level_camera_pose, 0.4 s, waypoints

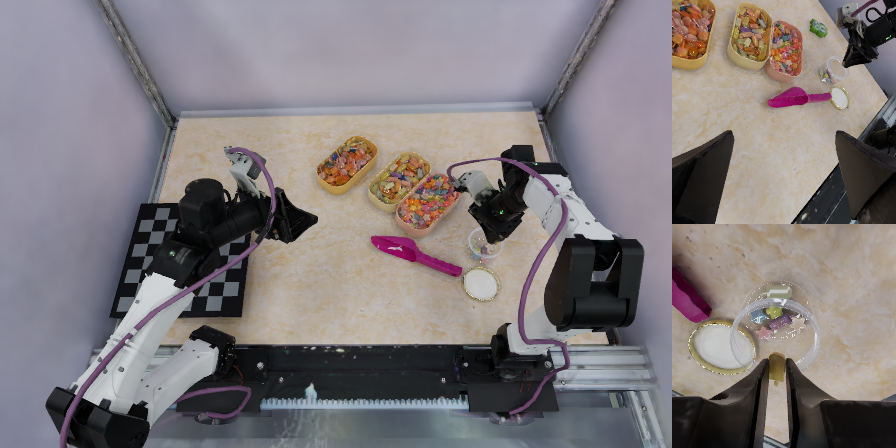R 332 861 447, -18 97 16, 70 1 72, 14. L -102 679 412, 73 29 62, 67 -47 -57, 86. Camera 953, -3 87 49, 100 4 0
R583715362482597516570501572014 L475670353573529562567453443086

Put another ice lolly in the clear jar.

R582726362482597517570501572007
